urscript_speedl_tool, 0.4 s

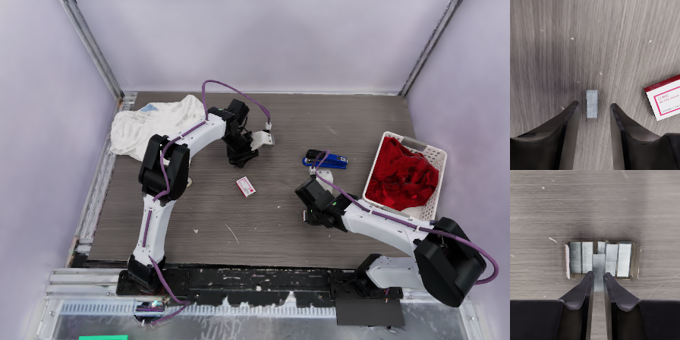R 179 910 365, 3 85 52, 100 -3 -2, 11. L -54 914 571, 41 91 2, 10 -2 -99, 29. Camera 948, -1 86 50, 100 1 0

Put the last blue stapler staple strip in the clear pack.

speedl(in_tool([-0.004, 0.000, 0.008, 0.00, 0.00, 0.00]), a=5) # right
rq_move(234) # right
speedl(in_tool([-0.009, 0.001, 0.020, 0.00, 0.00, 0.00]), a=5) # left
rq_move(170) # left
